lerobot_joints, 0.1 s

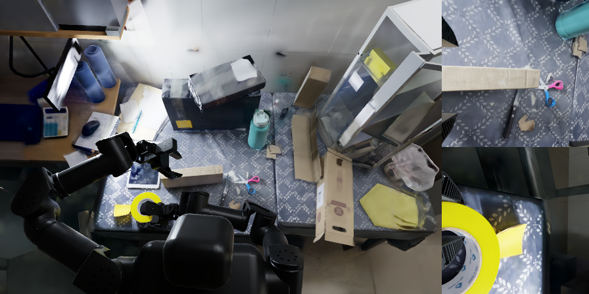R joints -41 -4 76 -105 -29 57 13, 241 286 39, -3 76 -65, 100 4 0, 40. L joints -103 64 -101 -119 60 43 -39, 430 127 193, 8 -57 -82, -99 -14 0, 75. Camera -17 -41 1227, 47 0 -88, 3 -100 2
{"right_j1.pos": -41.0, "right_j2.pos": -3.8, "right_j3.pos": 76.2, "right_j4.pos": -104.8, "right_j5.pos": -28.8, "right_j6.pos": 57.5, "right_j7.pos": 13.5, "right_grip.pos": 42, "left_j1.pos": -103.2, "left_j2.pos": 63.9, "left_j3.pos": -100.8, "left_j4.pos": -118.7, "left_j5.pos": 59.8, "left_j6.pos": 42.8, "left_j7.pos": -39.0, "left_grip.pos": 80}

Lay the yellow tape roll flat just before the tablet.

{"right_j1.pos": -41.0, "right_j2.pos": -3.8, "right_j3.pos": 76.2, "right_j4.pos": -104.8, "right_j5.pos": -28.8, "right_j6.pos": 57.4, "right_j7.pos": 13.5, "right_grip.pos": 68, "left_j1.pos": -103.2, "left_j2.pos": 63.9, "left_j3.pos": -100.8, "left_j4.pos": -118.7, "left_j5.pos": 59.8, "left_j6.pos": 42.8, "left_j7.pos": -39.0, "left_grip.pos": 80}
